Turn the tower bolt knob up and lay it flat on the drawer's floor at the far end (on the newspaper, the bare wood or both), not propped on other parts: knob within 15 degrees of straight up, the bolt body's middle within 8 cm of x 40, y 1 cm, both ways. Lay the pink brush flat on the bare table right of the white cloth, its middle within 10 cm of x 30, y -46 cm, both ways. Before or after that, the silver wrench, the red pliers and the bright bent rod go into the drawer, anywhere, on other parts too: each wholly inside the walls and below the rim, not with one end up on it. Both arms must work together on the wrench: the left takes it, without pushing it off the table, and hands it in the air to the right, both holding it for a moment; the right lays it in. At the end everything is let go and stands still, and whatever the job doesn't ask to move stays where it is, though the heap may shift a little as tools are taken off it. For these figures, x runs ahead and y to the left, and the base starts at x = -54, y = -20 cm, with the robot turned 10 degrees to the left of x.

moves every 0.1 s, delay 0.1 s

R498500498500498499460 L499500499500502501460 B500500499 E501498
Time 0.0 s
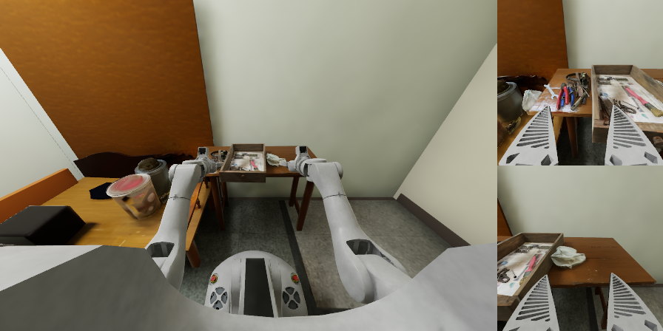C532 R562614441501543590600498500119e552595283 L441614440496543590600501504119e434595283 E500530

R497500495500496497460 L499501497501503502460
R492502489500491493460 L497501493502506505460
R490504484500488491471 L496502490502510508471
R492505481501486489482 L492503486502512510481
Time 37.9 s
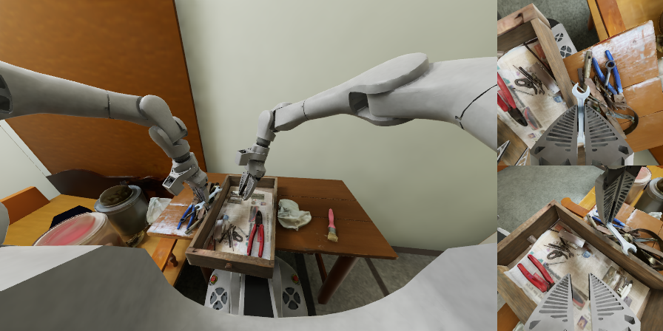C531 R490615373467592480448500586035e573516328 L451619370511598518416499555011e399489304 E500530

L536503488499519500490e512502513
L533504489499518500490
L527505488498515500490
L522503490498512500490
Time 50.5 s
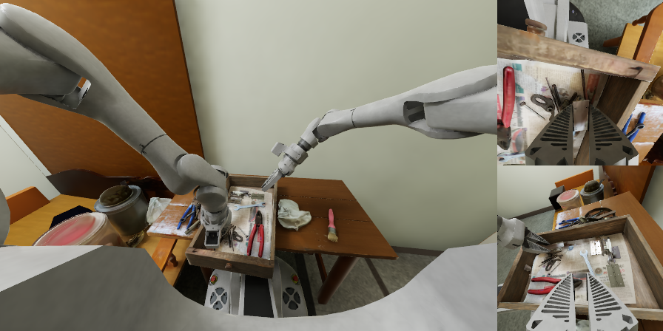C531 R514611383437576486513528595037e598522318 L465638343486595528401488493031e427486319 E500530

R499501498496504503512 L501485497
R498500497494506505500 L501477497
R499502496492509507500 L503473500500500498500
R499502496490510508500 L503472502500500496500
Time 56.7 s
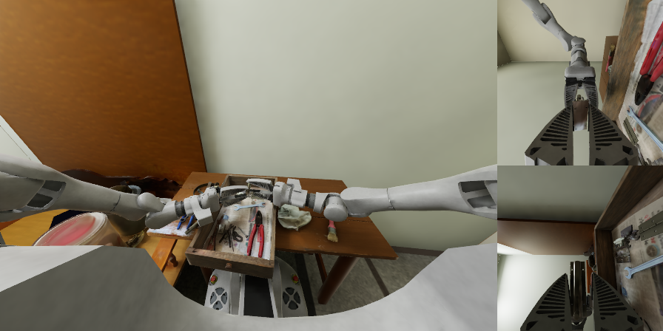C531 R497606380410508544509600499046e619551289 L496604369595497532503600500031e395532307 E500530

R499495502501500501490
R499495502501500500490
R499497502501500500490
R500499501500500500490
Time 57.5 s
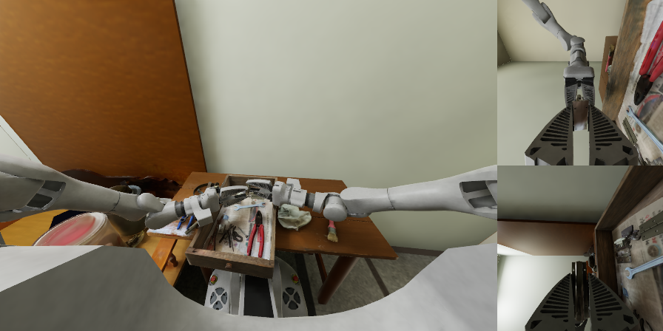C531 R496605380411507544508600500030e619550289 L496604369594497533503600500031e395533307 E500530

R500500501500500500505
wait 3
L500500500500500500526
L500500501500500500526
L500501500500500501515
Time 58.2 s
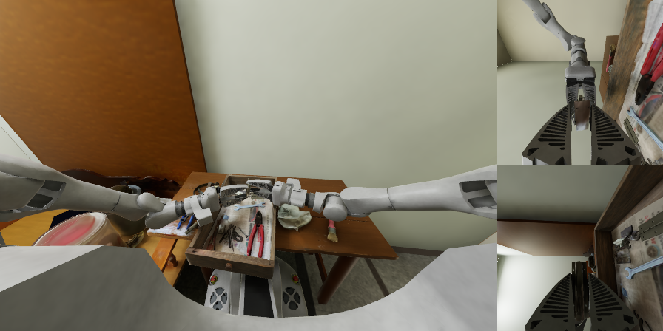C531 R497605381411508544508600499030e619550289 L496603370594496533504600500054e395532307 E500530

hold
L499502501
L499502501
L499502500
R503499499501499499500 L498502500
R505499499 L496501499
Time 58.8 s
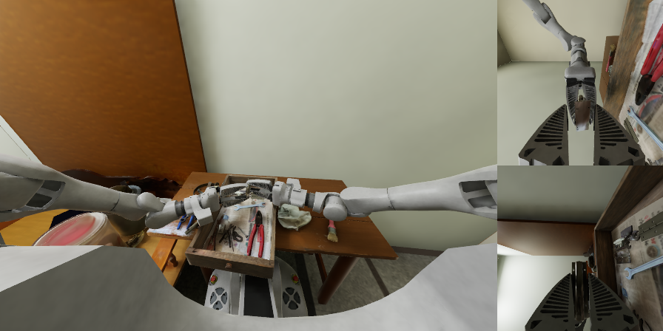C531 R497605381411508544508600499030e619550289 L496603369595497532503600500055e394532307 E500530

R507500500504496496500 L492501498
R508501501506494493500 L490500497e491506489
R507501506508492490500 L486500497499500500500e488505485
R505504509510490487500 L481508494497500502500
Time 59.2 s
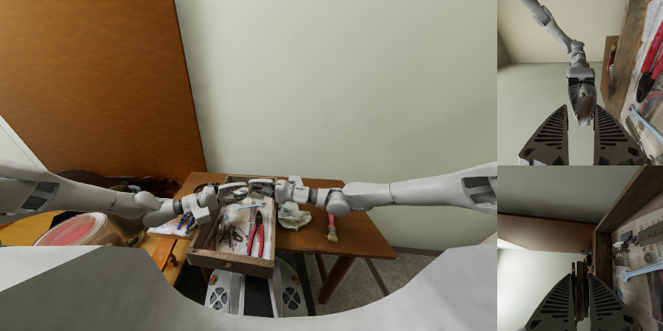C531 R499605381409511540514599506030e619548291 L494602369595497532503600501055e393532305 E500530

R504504512511489486500 L480508496498500504500
R503502513511489486500 L480504501498499505500
R502501513511489486500 L479504504498499508500e487490485
R502501513511489487500 L480503505498500509500e488488484
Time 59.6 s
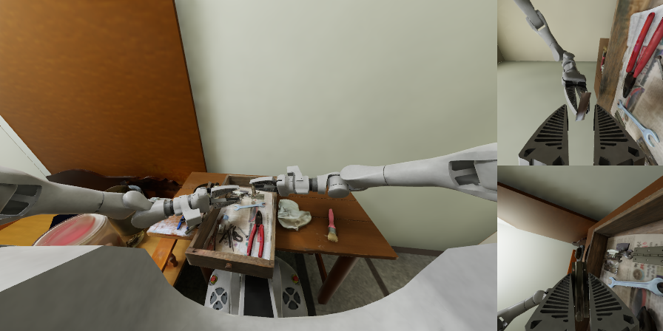C531 R501608386407526527533591525030e615544299 L485605369594506532494600498055e388530300 E500530

R502501513511489487500 L479504505497500510500
R502500513511489487500 L480505507497500511500
R502500513510489487500 L481501510497500511500
R502501513510489486500 L482501510497500511500
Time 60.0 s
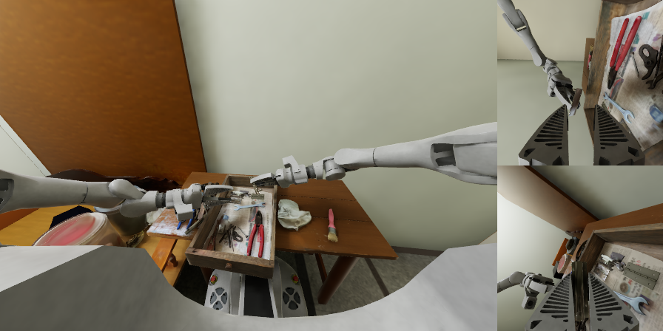C531 R503609391409538519542580542030e610540306 L478609371593521532480598493055e385525296 E500530

R503503512511489486500 L481500511498499511500
R503503512511489487500e483492516 L480500511498499511500
R503503512510489486500e482492516 L482500510497500510500
R503503512510490487500 L482501510497500510500
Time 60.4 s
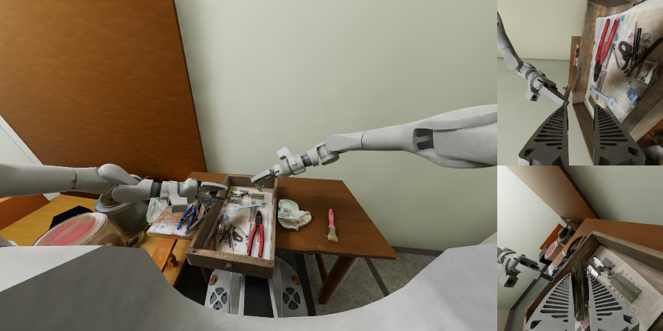C531 R504610396416553512549564560030e604535313 L470611374587538531464593489055e384519293 E500530

R503503512510489487500 L482501510498500511495
R503502513511489486500 L482500510498500511495
R504502514511489486500 L482500511497499511490
R504502514511489487500 L482501511497499511490
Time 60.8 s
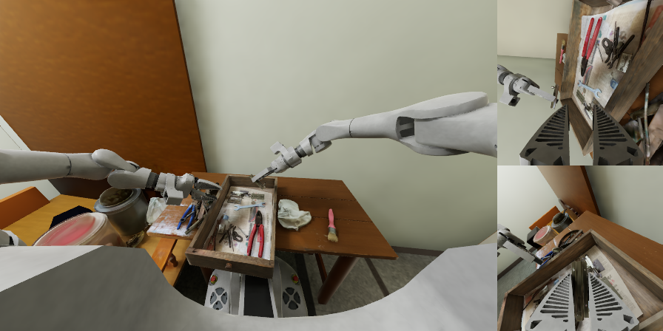C531 R505612401427568508548542577030e595530320 L461614378578555529447583484046e384514294 E500530

R504502514511489487500 L483502509498500511490
R504502514511489486500 L483503509497500511490
R504501515511489486500 L483502509497500511490
R503501514511489486500 L483502509497501511490
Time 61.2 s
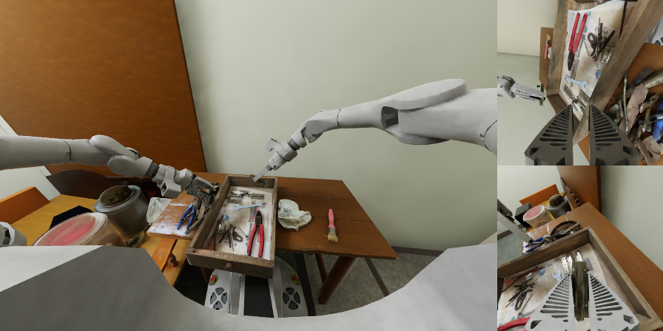C531 R507614407440580509541521589030e588525323 L453616382567569527434572481029e386510296 E500530

R503504514511490487500 L483503509497500511490
R504507514511490487500 L483503509497500511492
R504515514511490486500 L483503509497500511500
R503520513511490487500 L483503509497500511500
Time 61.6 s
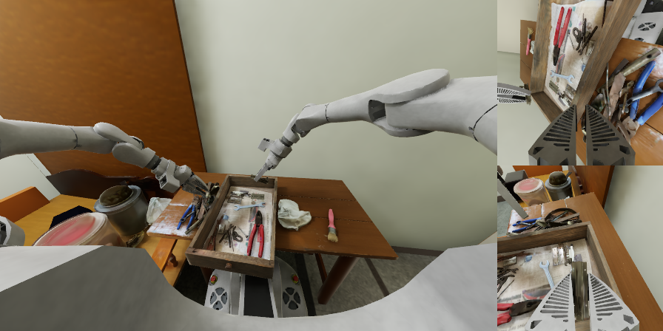C531 R508617411452587513532504595030e583522326 L446618385557579524424561478017e389506299 E500530

R502527511510490488500 L483503509497501512500
R501533509509490488500e485515503 L484503509497501512500
R501534507506493491500e487520502 L486503508498500510500
R501530504503496495500 L488502507498500508500
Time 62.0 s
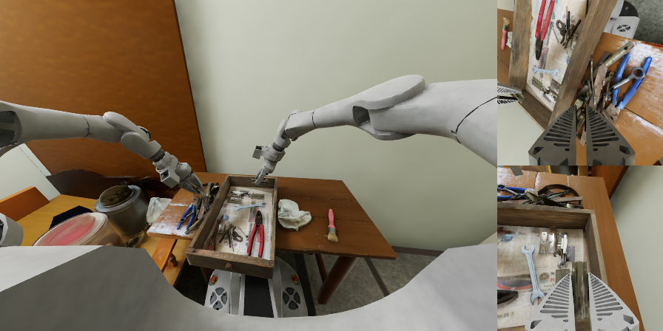C531 R508627415465592519518487597030e577525327 L438620388542589520415546475017e394503305 E500530

R502525505503497496500 L490502507498500507500
R503516503502499497500 L496501504499501504500
R504513502 L497501502499500503500
R505513503 L495501502499500503500
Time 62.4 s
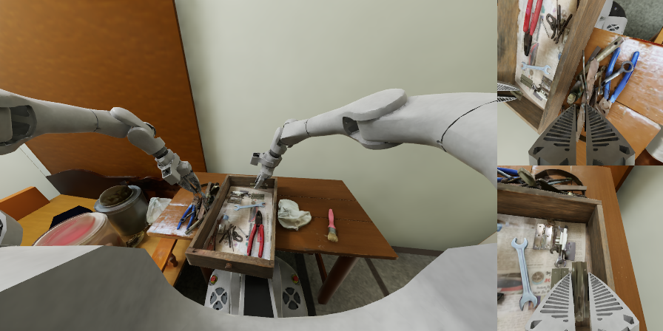C531 R507634416468592520515484598030e573530327 L434621390534593518411537474017e398502308 E500530

R504514503 L495500503499500503500
R504513503 L496501502499500503500
R504511502 L498501501
R505510501 L498500501500500502500
